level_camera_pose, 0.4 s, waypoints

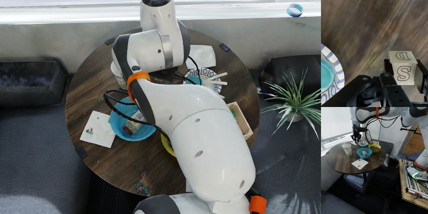R -6 683 490, 1 100 9, -95 -2 32, 29. Camera 796, 0 89 46, 100 0 0
R499671373501600509405498532029

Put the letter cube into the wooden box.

R528668351500600508400500499000
